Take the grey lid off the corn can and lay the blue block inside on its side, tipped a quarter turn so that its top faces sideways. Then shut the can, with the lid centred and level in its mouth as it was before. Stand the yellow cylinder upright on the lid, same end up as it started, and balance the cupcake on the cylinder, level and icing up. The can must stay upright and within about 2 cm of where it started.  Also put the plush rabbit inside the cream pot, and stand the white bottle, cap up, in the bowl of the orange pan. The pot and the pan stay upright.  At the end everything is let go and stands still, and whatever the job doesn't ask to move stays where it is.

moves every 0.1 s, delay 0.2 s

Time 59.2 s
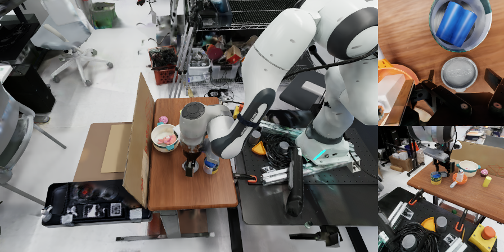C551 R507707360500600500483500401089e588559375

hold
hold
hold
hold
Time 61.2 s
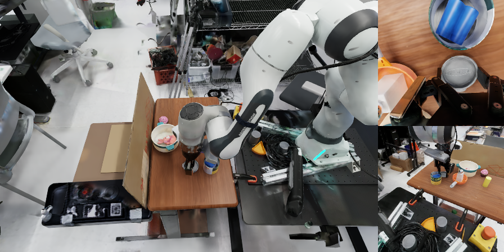C551 R507708361500600500483500401065e588559375

R503447500
R505425499500499501490
R522418498500499505490
R540421497501498508490
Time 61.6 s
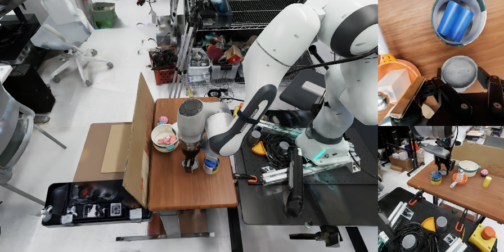C551 R506701361501600500483500401065e592556376

R559460496501497510490
R571497496501497511490
R560527495500498509490
R544543496500499507490
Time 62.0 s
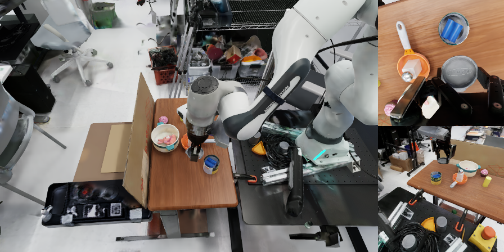C551 R513681361494600502485501401065e608546378

R524537496499500504490
R508528496499500503490
R499517497498500503490
R495510497499500503490
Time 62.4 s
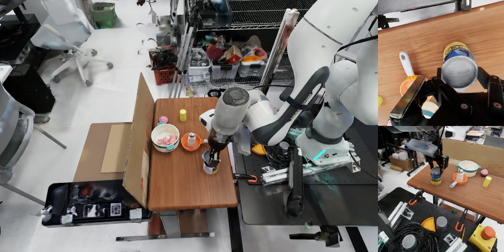C551 R527690360489599503487502401065e613543378

R496507497
R496505497
R496504496
R497504496
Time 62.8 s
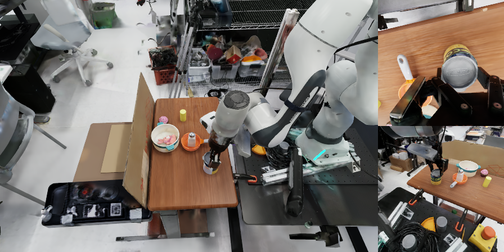C551 R527692361488599503487502401065e611544378

R498505497
R499504498
R500503500
hold
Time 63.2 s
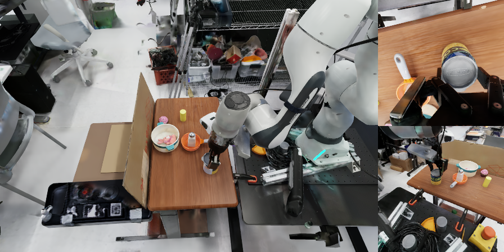C551 R526693360486599502487501401065e610545377

hold
hold
hold
hold
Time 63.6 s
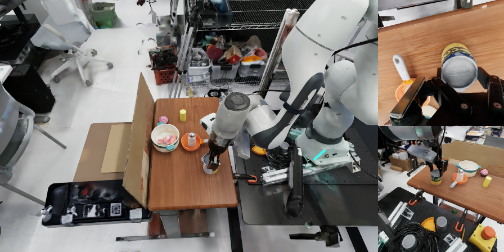C551 R526694360486599502487500401065e609545377

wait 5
R503500499
R505502498
R504502498
R503501499
R502501499
hold
R503501499499501499490
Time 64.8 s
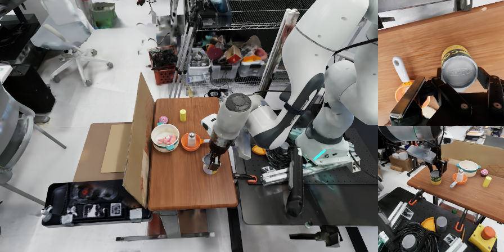C551 R527694359486599502487500401065e609545377

R505501499499501498490
R504501499
R504501499
R504501499
R504501499
R505502499499501496490
R507503499499500493490
R506502499499499494490
R502502499500498495490
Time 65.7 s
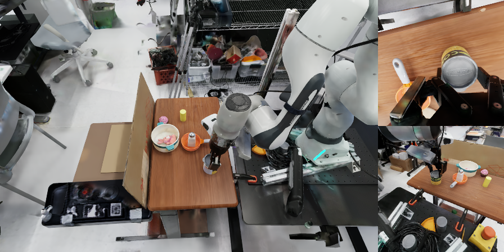C551 R528694359488599502485500401065e610545377

R499501500500498497490
hold
R498501500
R497501500
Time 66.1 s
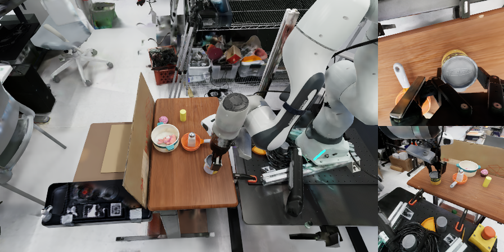C551 R529695359491600501485500401065e610545377

R497500500
R496500500
R496501500
R497501500
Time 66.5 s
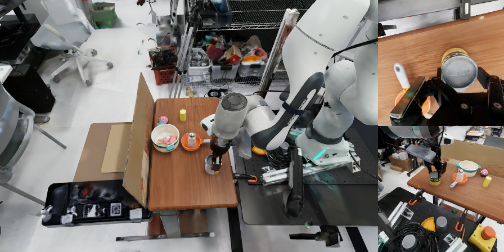C551 R530695359493600501486500401065e610545377

R498502500
hold
hold
hold
